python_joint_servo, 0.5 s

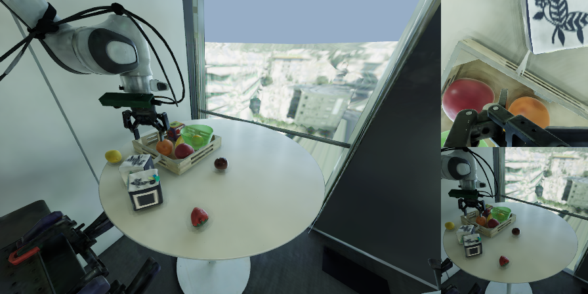R joints 12 11 2 -133 -1 143 -16, 502 123 116, -2 -1 -100, -52 85 1, 88. Camera 240 -365 377, 72 48 -50, 57 -82 3
arm.servo_j([0.204, 0.195, 0.035, -2.329, -0.012, 2.502, -0.278])
arm.gripper.move(0.088)

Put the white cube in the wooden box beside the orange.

arm.servo_j([0.189, 0.017, 0.038, -2.549, 0.006, 2.561, -0.405])
